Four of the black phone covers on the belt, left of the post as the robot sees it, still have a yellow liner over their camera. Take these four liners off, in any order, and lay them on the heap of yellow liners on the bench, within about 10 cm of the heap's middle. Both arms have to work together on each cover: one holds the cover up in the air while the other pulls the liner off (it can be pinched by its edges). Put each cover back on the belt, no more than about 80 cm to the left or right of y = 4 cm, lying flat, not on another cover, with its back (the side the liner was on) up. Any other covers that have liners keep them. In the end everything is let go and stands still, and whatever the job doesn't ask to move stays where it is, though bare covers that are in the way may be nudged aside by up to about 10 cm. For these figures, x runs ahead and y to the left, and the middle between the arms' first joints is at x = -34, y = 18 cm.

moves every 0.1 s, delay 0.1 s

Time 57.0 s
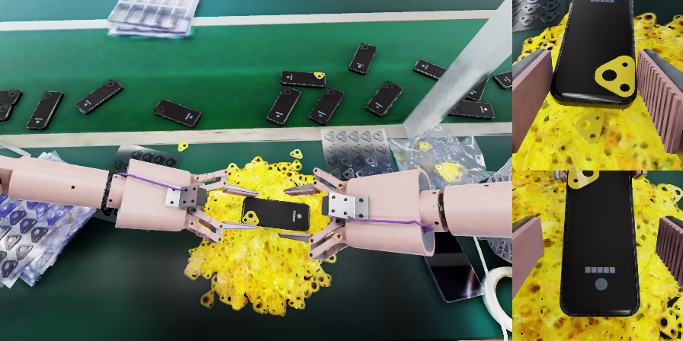C565 R508603274433571520513485598061e625518255 L497606275585553503494514401047e372580241

R500503500
R500503500
R500503500
R500503500
R501502501
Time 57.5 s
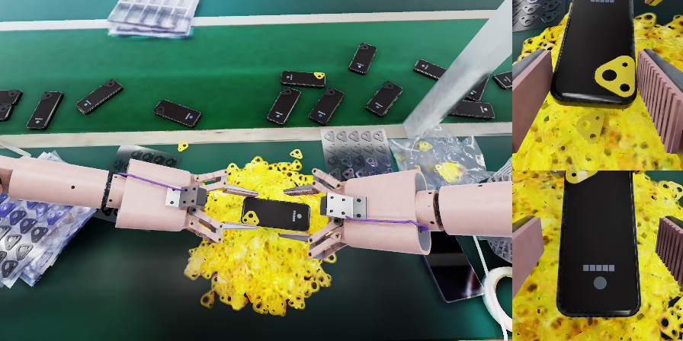C565 R508604274433571520512484598061e624519255 L497606275585553503494514401047e372580241

R500502500
R500503500
R500503500
R500502501
R500502500
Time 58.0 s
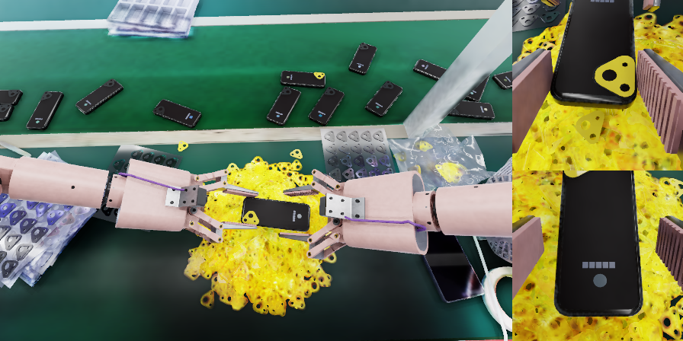C565 R508606274433571520513485598061e624520255 L497606275585553503494514401047e372580241

R500502500
R500503500
R500503500
R500502500
R500501500500500500473
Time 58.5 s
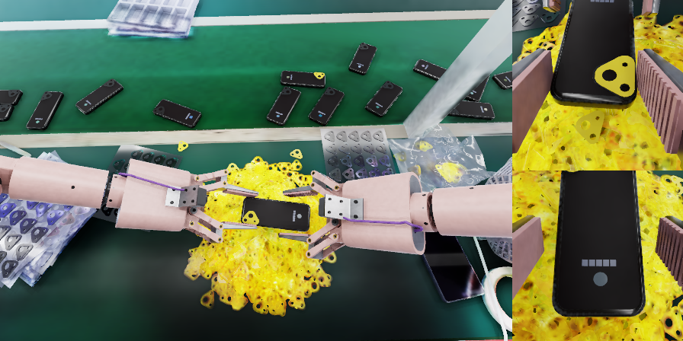C565 R508607274433571520512485598061e624520255 L497606275585553503494514401047e372580241

R500500500500500500473
R500500500500500500481
R500500500500500500489
R500500500500500500489
R500500500500500500489
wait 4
L500500500500500500516
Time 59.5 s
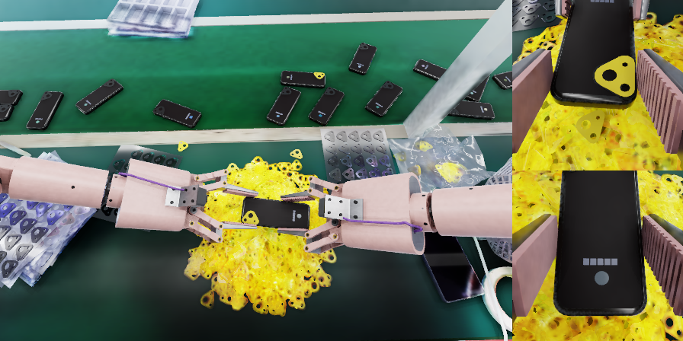C565 R508607274433571520512485598046e624520255 L497606275585553503494514401047e372580241

L500500500500500500516
L500500500500500500513
hold
hold
hold
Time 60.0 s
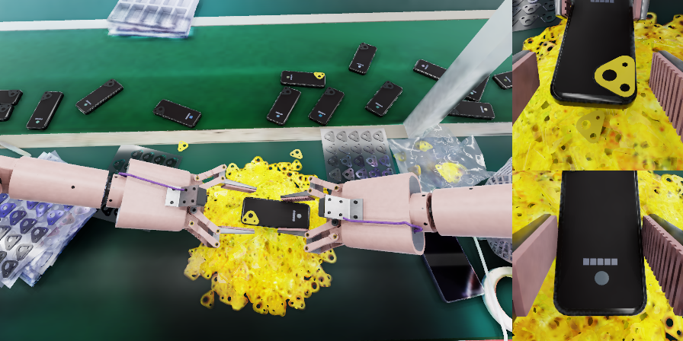C565 R508607274433571520512485598046e624520255 L497606275585553503494514401061e372580241

hold
L500497498501501504500
L500494497502501509500
L502490498503501510500
L502490497504501510500
L501492496504500510476
L501493494503501510476
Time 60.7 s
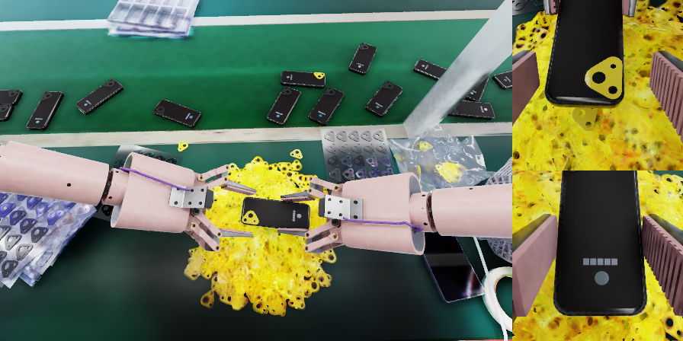C565 R508607274433571520512485598046e624520255 L496604273574567504491516402058e379574246

L501493494503501510483
L501493494503501510500e526488500
L501495496502501505500e518496495
L502497498
hold
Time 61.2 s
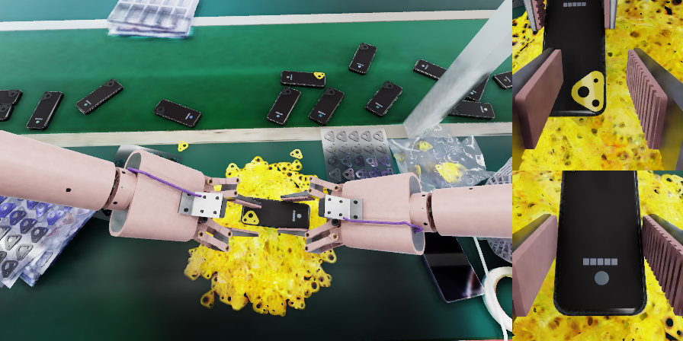C565 R508607274433571520512485598046e624520255 L497601270565576505487518403037e389569248

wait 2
L500501501500500500495
L500503502500500500495
L499503502
L499503501
L500503501500501500500
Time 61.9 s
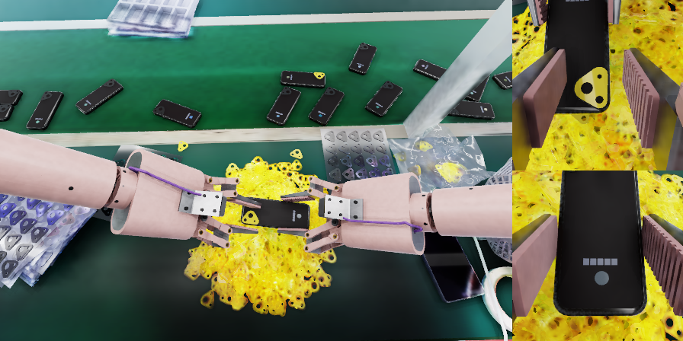C565 R508607274433571520512485598046e624520255 L497602271565576505487518403033e389569248

L500502502
L499502502e502503496
L500502501e502504495
L500502500500501500500
L500502501
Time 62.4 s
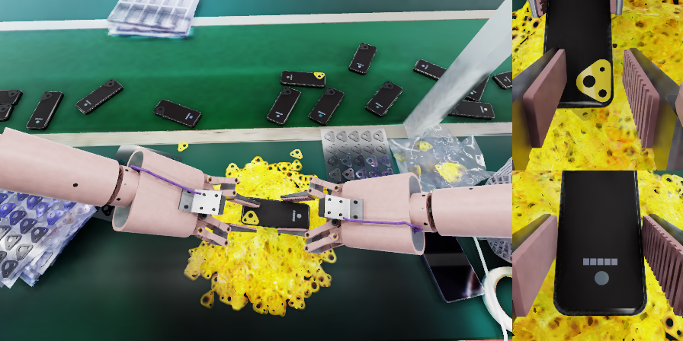C565 R508607274433571520512485598046e624520255 L496603272564576505486518403033e388570247

L500502501
L500502500
L500503500
L500503501
L500503501
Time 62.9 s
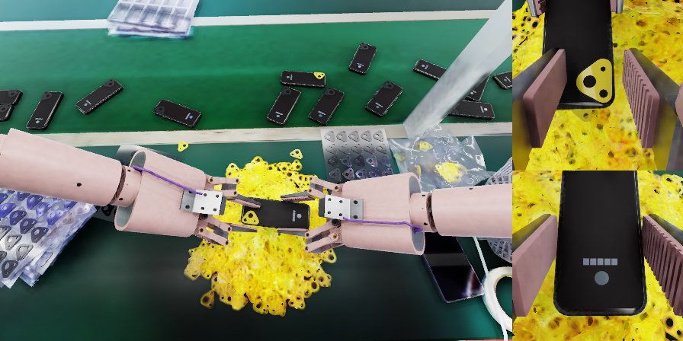C565 R508607274433571520512485598046e624520255 L496604272565576505485519403033e388570247

hold
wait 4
L500501499
L501502499
hold
hold
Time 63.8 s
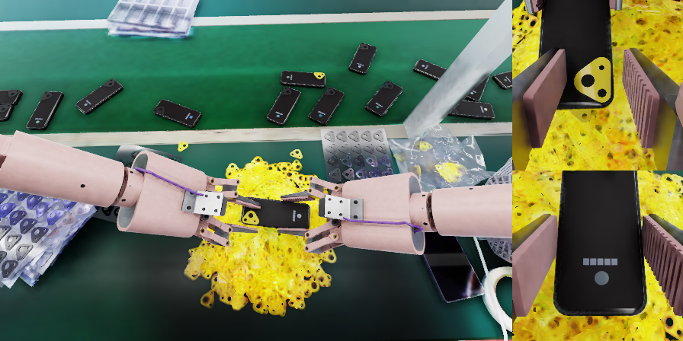C565 R508607274433571520513485598046e624520255 L497605272565576504485518403033e388570247

L500500499500500500495
L500500499500500500495
L500500500500500500495
L500500500500500500495
L500500500500500500495
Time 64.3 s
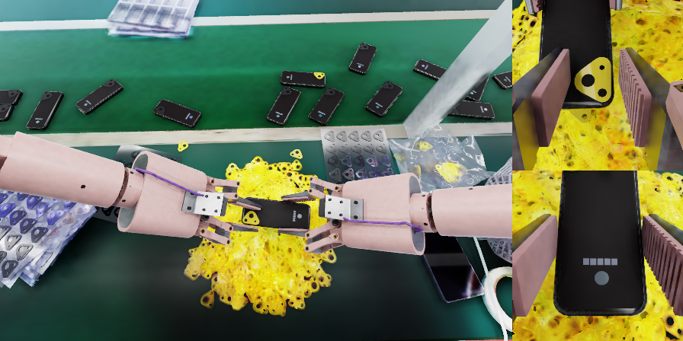C565 R508607274433571520512485598046e624520255 L497605272565576504485518403027e388570247

L500500500500500500495
L500500500500500500495
L500500500500500500495
L500500500500500500495
L500500500500500500495
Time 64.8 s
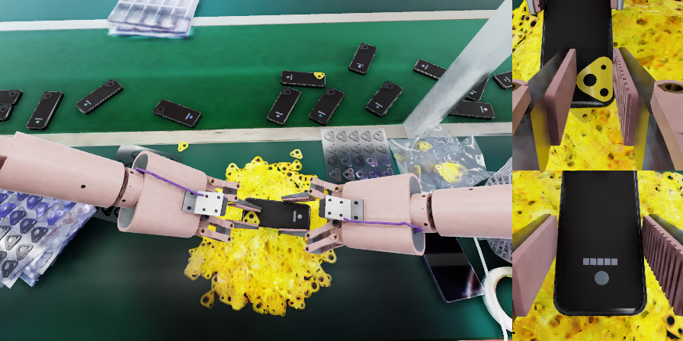C565 R508607274433572520512485598046e624520255 L497605272565576505485519403021e388570247

L500500500500500500495
L500500500500500500495
L500494499500500500507
L499489498
L500486498
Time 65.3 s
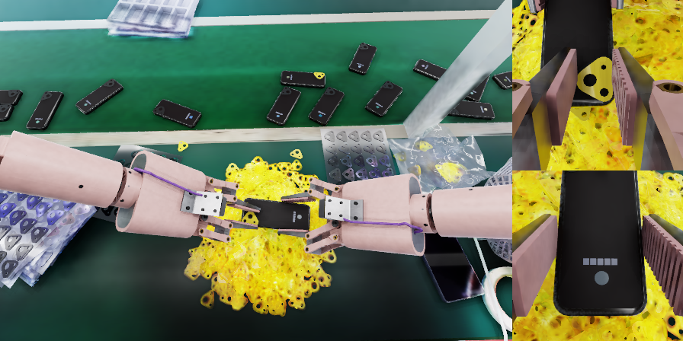C565 R508607274433571520512485598046e624520255 L496604271564577505485518403020e389570247

L500485498
L501490499
L501496500
hold
hold
